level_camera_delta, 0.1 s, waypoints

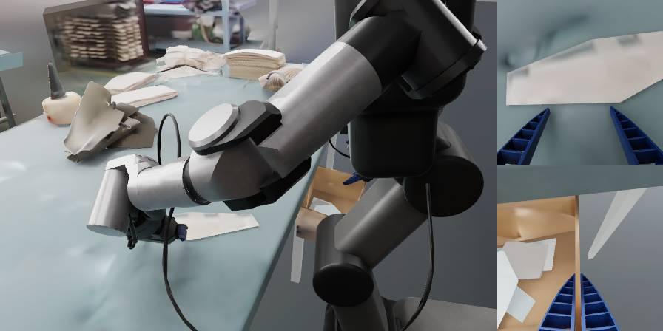R 338 690 1115, -54 76 36, 51 -5 86, 5. L -202 584 697, 8 81 58, 99 0 -14, 84. Camera 603, 0 49 87, 100 0 0

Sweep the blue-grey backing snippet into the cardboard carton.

R500500500500500500495 L547509532500475500501
